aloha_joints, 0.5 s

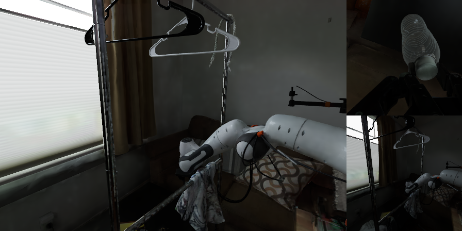R joints -15 81 -5 -51 -7 140 54, 750 -277 194, 10 -20 -97, 91 41 1, 31. Camera 210 611 861, 58 -79 -19, -81 -59 0
[-0.269, 1.407, -0.086, -0.885, -0.118, 2.447, 0.941, 0.37]

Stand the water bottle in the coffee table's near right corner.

[-0.281, 1.433, -0.070, -0.835, -0.149, 2.414, 0.937, 0.00]
